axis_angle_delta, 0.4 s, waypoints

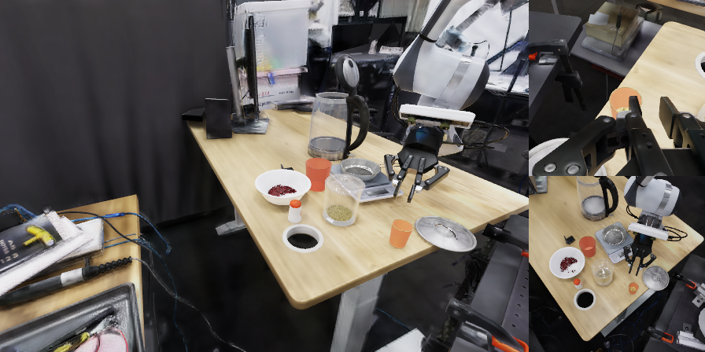R 360 -15 101, -17 82 -55, 98 20 0, 24. Camera 204 528 418, 66 -58 -49, -67 -75 -2

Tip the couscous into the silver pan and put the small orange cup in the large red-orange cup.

position: -0.4 0.3 -0.3; rotation: -0.92 -0.19 0.35 0.9; gripper: 2.4
